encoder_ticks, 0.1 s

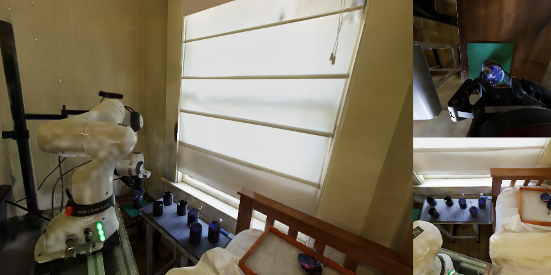R joints 68 75 -5 -86 9 159 46, 272 555 -188, 0 -1 -100, -25 97 -1, 60. Camera -13 -613 556, 59 78 -22, 81 -58 7
2821,2903,1996,1071,2147,3862,2568,60

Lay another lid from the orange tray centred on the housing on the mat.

2820,2898,1999,1066,2147,3865,2566,20
